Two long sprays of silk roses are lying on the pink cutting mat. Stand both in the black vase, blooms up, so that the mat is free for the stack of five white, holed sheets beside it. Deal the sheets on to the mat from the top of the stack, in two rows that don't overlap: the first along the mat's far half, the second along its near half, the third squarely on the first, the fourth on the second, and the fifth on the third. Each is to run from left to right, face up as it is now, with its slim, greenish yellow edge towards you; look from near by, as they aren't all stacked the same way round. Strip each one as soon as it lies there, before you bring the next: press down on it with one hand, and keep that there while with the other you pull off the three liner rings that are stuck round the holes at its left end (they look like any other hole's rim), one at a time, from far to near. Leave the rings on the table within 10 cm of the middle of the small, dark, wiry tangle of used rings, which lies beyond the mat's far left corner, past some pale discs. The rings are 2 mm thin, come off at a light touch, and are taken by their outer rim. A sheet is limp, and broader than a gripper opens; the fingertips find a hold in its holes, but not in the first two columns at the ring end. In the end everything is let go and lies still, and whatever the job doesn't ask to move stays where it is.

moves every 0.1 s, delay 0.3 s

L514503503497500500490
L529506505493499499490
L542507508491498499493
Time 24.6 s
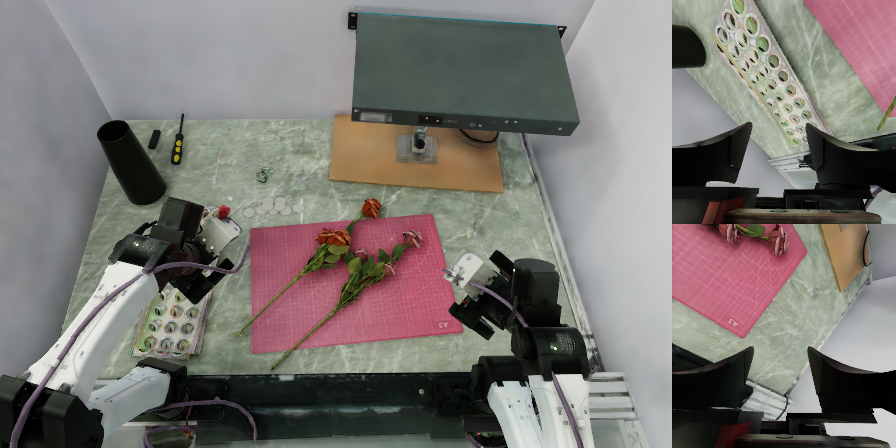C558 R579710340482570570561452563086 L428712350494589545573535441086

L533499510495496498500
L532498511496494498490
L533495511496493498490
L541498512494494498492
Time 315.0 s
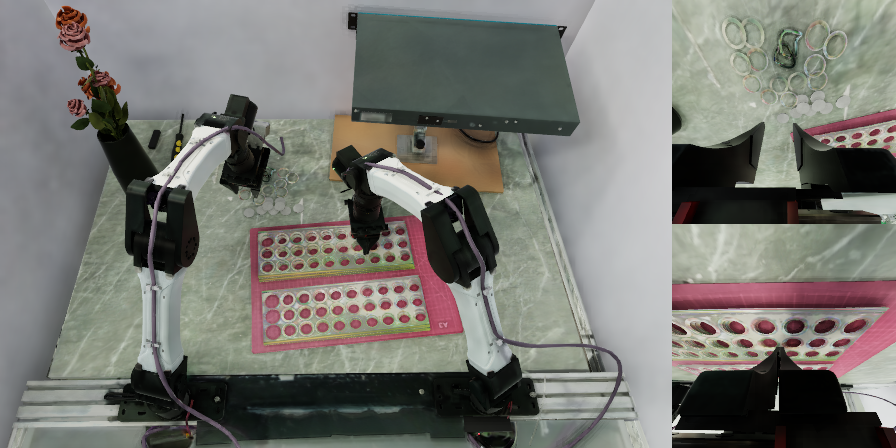C558 R521739376501600499600499509000 L451727411505596529598501479044

R501503499 L511502446484504504500
R501503499 L510502443483503504500
R501503499 L511502437482503505500
R501503499 L514503434483503505500
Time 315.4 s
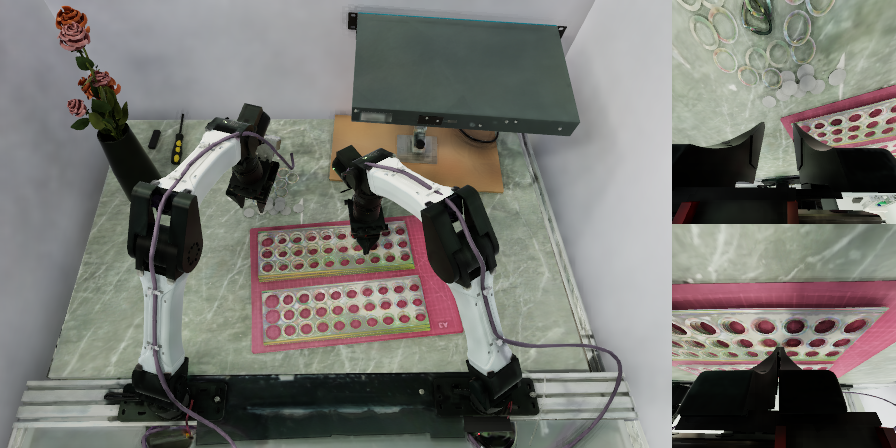C558 R521739376501600499600499509000 L455728400504598519596501473044

R501503499 L515505433484502505500
R501503499 L509503445487501504500
R501503499 L506504453490499503500
R501503499 L505506457493498502500
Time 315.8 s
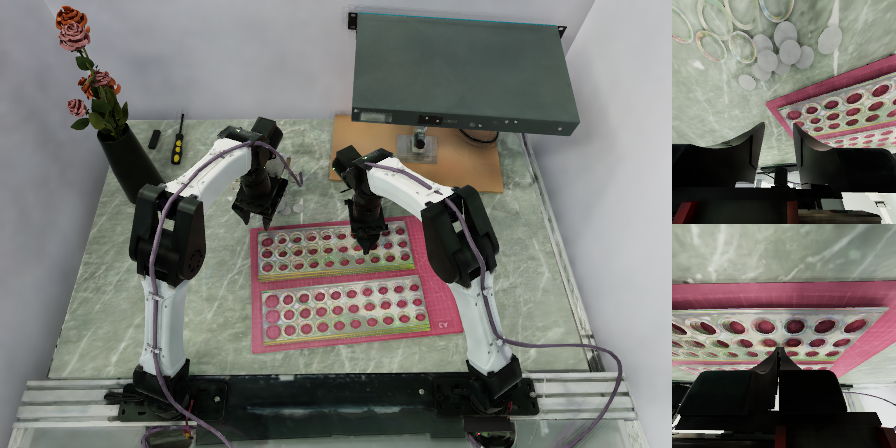C558 R521739376501600499600499509000 L460729388501600508595501468044

R501503499 L503506463494498502500
R501503499 L504507470495498501500
R501503499 L505508477496498501500
R501503499 L502512480496498501500
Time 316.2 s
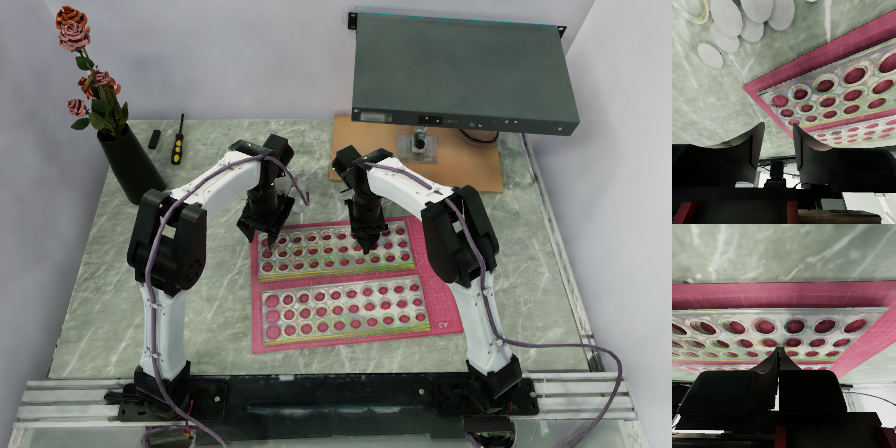C558 R521739376501600499600499509000 L462731376499600501594501467044

R501503499 L500514481495498501500
R501503499 L500512485496499501500
R501503499 L500512487496499501500
R501503499 L499512488495499501500
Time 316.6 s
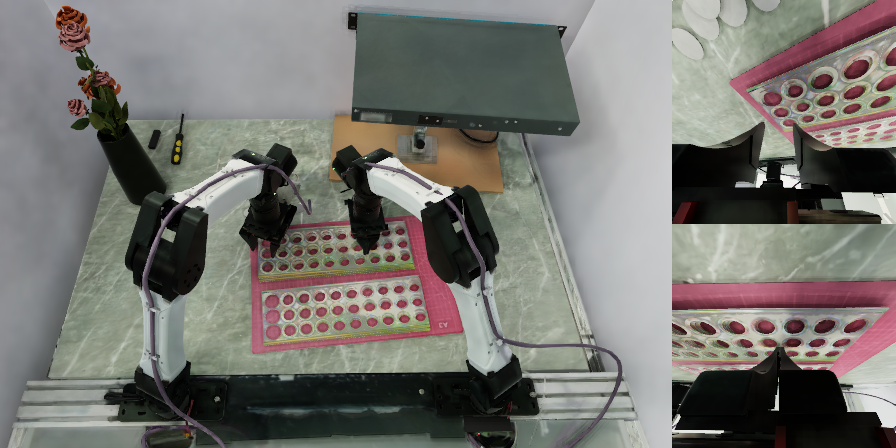C558 R521739376501600499600499509000 L464734375499600502595501468044

R501503499 L498512488494499502500
R501503499 L497512486493499502500
R501503499 L497514487492499503500
R501503499 L497516489492500503500
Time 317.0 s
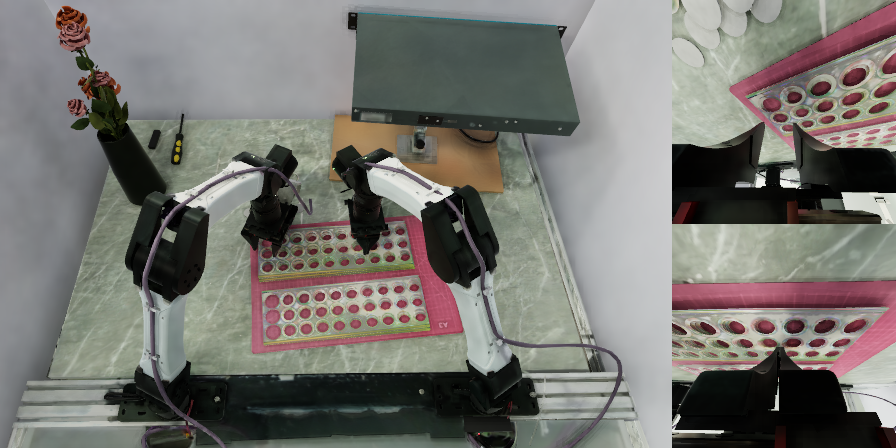C558 R521739376501600499600499509000 L464735376501600504595501468044

R501503499 L498516489492500503500
R501503499 L498513490493500502500
R501503499 L499509491494500502500
R501503499 L499507490495500502500
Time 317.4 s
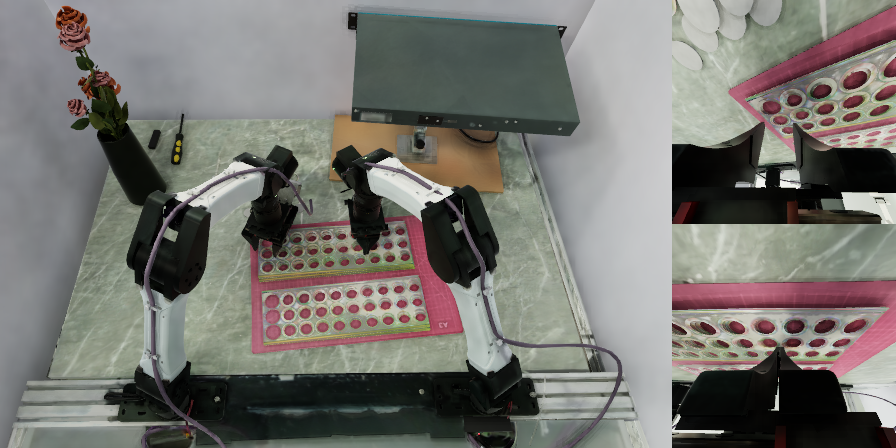C558 R521739376501600499600499509000 L464736377500600504595501468044

R501503499 L498507490494500502500
R501503499 L498508488494500502500
R501503499 L498508488494500502500
R501503499 L498507488494500502500
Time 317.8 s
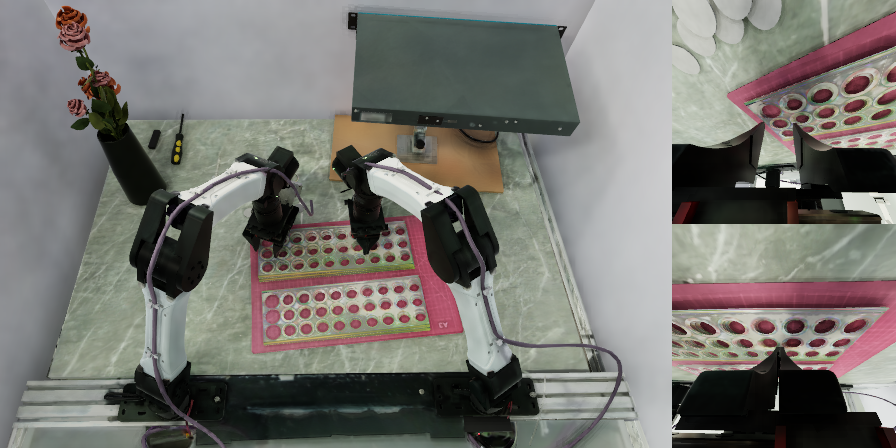C558 R521739376501600499600499509000 L465737377500600504595501468044

R501503499 L498505489495500502500
R501503499 L498505491495500501500
R501503499 L497505491495499501500
R501503499 L497505491496499501476
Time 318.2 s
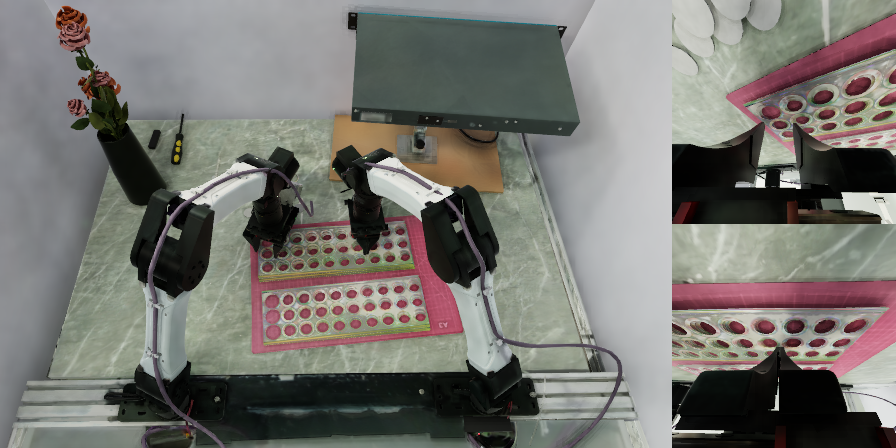C558 R521739376501600499600499509000 L465738377500600503595501468044

R501503499 L498505491496500501476
R501503499 L497505492496500502482
R501503499 L497505493497500502490
R501503499 L497505493497500502490
R501503499 L497505493497500502490
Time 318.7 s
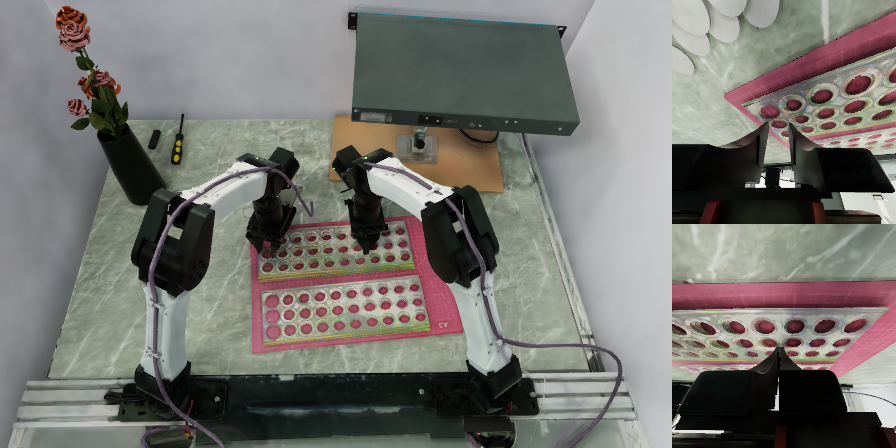C558 R521739376501600499600499509000 L465738377500600502595500468031

R501503499 L497497494497500502490
R501503499 L497490495497500502490
R501503499 L497482496497500501490
R501503499 L497475498
R501503499 L499471503501500501490
R501503499 L501469507503500500490
R501503499 L503472522508500498490
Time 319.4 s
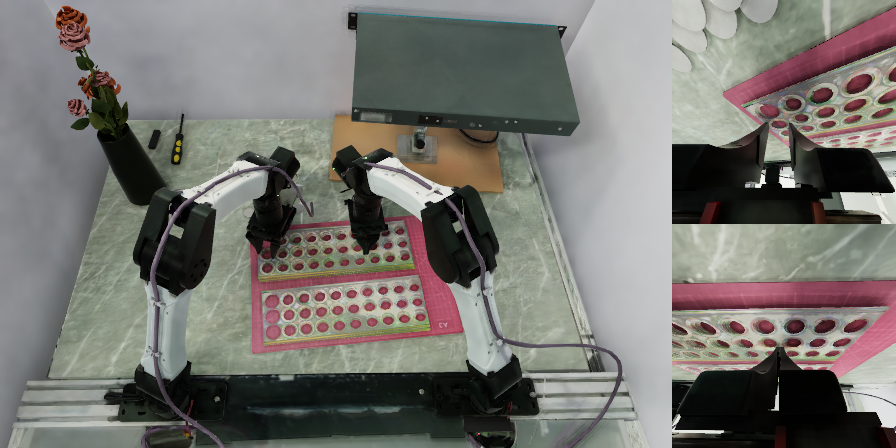C558 R521739376500600499600500509000 L465736376499600498595500468031

R501503499 L505475537513500497490
R501503499 L505481535512500497490
R501503499 L504486540514500497490
R501503499 L503490544516501496490
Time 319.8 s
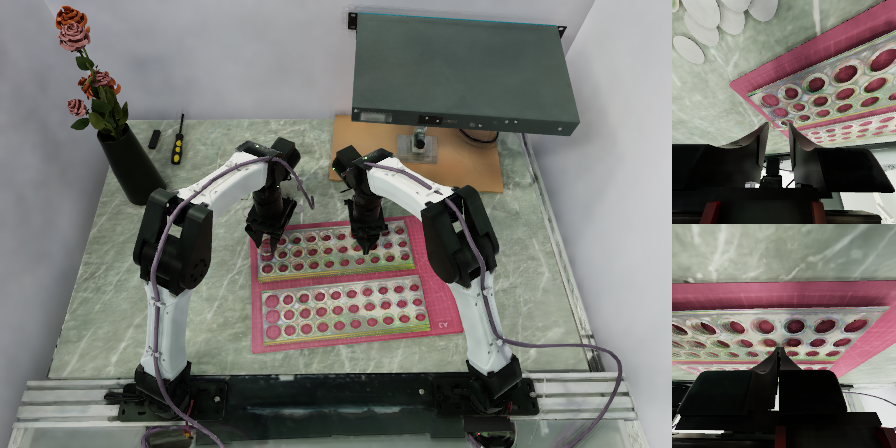C558 R521739376500600499600500509000 L466730378500600499595500468031

R501503499 L505489552518501495490
R501503499 L508486561522501494490
R501503499 L509485566524501494490
R501503499 L509484565524501494490
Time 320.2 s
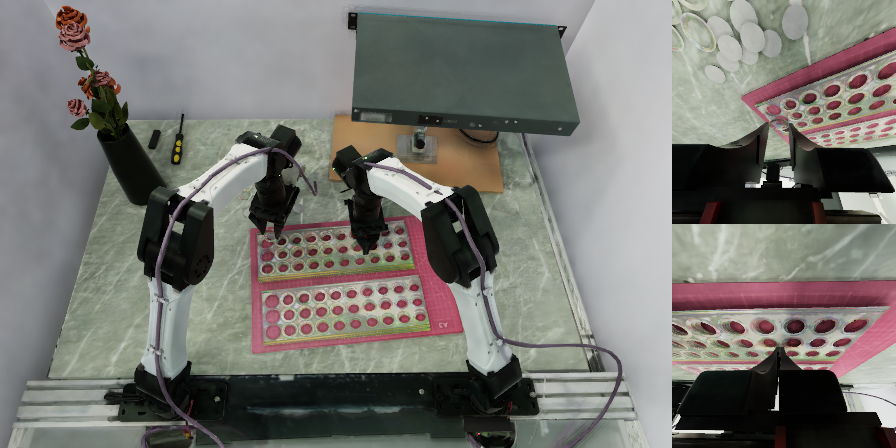C558 R521739376500600499600500509000 L468729387504600507595499468031

R501503499 L509483565524501494490
R501503499 L509482567525501494490
R501503499 L509481567525501494490
R501503499 L509481568525500494490
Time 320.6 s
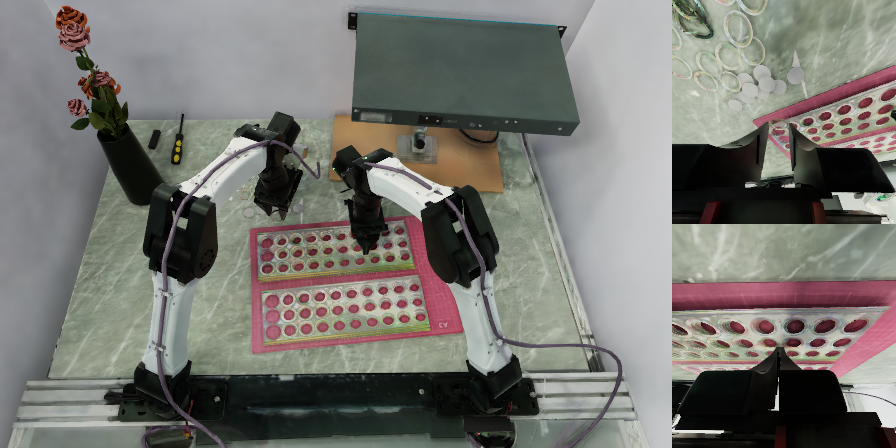C558 R521739376500600499600500509000 L470729399508598519595498468031

R501503499 L509481569526500493490
R501503499 L507481558523500494490
R501503499 L505486550520500496490
R501503499 L505489545517500497490
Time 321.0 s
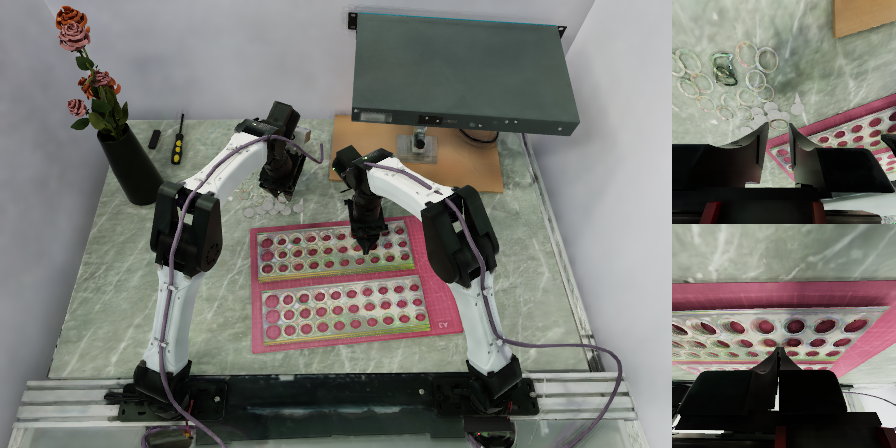C558 R521739376500600499600500509000 L473729413513594533594498467031

R501503499 L505493541515500497490
R501503499 L504496536513500498490
R501503499 L501494530512500498490
R501503499 L501489528512500498490
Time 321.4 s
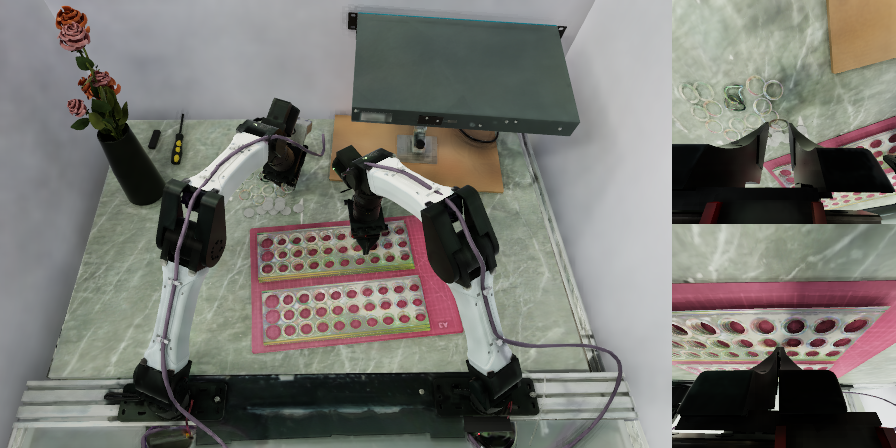C558 R521739376500600499600500509000 L474732422516590541594499467031

R501503499 L501481527513500498490
R501503499 L500480526513500498490
R501503499 L500480525512500498515
R501503499 L499481522511500498515
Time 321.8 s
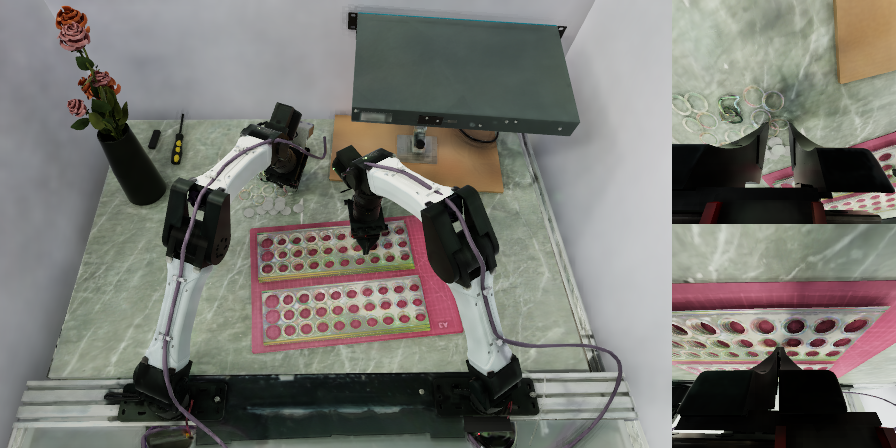C558 R521739376500600499600500509000 L475737424516590541594499467031

R501503499 L499482520510500499513
R501503499 L499481520510500499500
R501503499 L500482518509499499500
R501503499 L500484515508499499500
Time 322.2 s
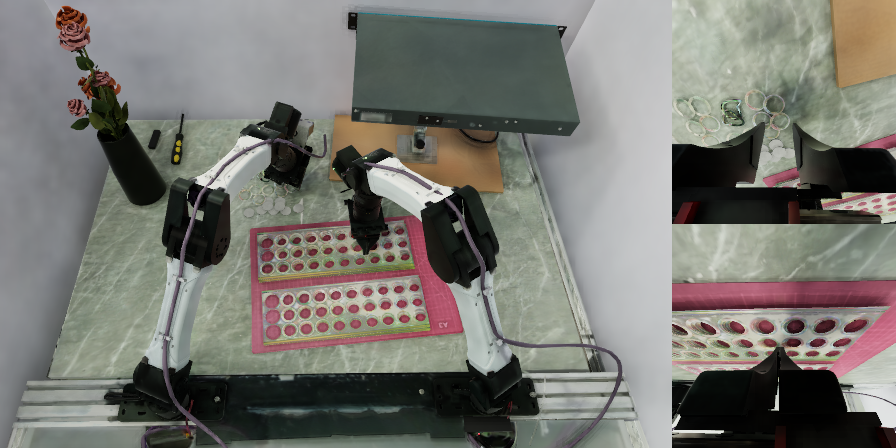C558 R521739376500600499600500509000 L475736425516589543594499467044

R501503499 L501486511506499499500
R501503499 L500480500503500500500
R501503499 L499472491500500500500
R501503499 L497471475495500502500
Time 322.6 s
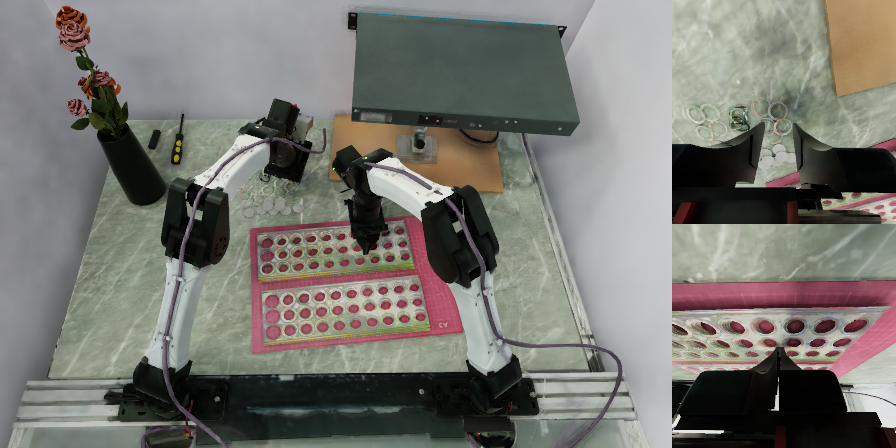C558 R521739376500600499600500509000 L475734430517585549594500467044

R501503499 L495470461491500503500
R501503499 L496472461492500503500
R501503499 L495480453489500503500
R501503499 L493494445486499505500
